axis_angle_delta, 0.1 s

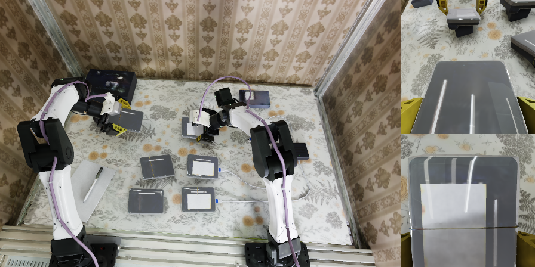R 465 -54 46, 16 65 -74, 98 0 21, 83. L 452 221 131, 3 -82 -57, -99 7 -15, 83. Camera -83 -50 884, 53 -1 -85, 0 -100 1

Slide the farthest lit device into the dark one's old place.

right position: -1.3 -5.7 -0.7; rotation: -0.83 0.37 0.43 5.9; gripper: 4.2
left position: 0.0 -3.7 -0.6; rotation: -0.01 0.04 -1.00 3.8; gripper: 4.3
